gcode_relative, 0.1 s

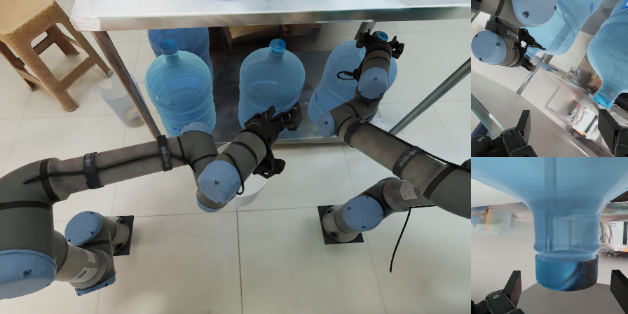R 568 -581 576, 88 -44 -18, 45 89 0, 84. L 218 -176 650, 76 -59 -28, 35 73 -58, 67. Camera -167 -26 1181, 43 -2 -90, -5 -100 0

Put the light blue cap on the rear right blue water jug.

T1 G91 G1 X0.0 Y0.0 Z5.6 A0.0 B0.0 C0.0 S83.6
T2 G91 G1 X0.0 Y0.0 Z0.0 A0.0 B0.0 C0.0 S67.7
